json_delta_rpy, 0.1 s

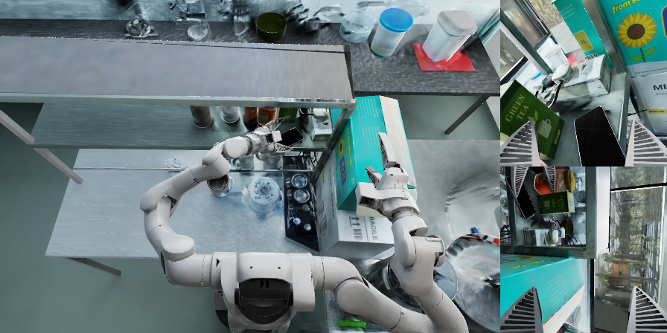R 344 -342 340, 94 -2 -33, 33 -1 94, 119. L 577 -110 82, 54 -68 -50, -82 -28 -50, 119. Camera -113 35 1115, 46 0 -89, 2 -100 1

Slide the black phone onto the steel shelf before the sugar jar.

{"right": {"grip": 1.00}, "left": {"position": {"x": 0.4, "y": 0.0, "z": -0.3}, "grip": 0.98}}
